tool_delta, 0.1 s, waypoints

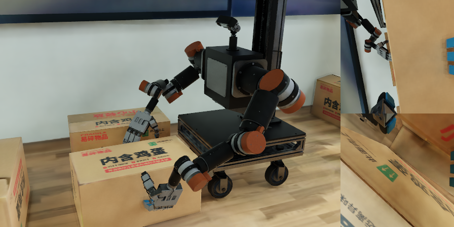R -135 851 1865, 21 80 56, 88 -41 24, 142, tips -102 -34 150, -166 -203 125, -137 -221 123, -107 -239 121. L -95 833 1364, -34 -30 89, 25 89 39, 144, tips -105 36 147, -158 206 126, -126 220 127, -95 235 127. Camera 1111, 0 34 94, 100 0 0

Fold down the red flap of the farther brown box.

R483492501499485496499t499500500i499499499m500499500r500500500 L503505493504497497501t500499500i500501500m500501500r499501499
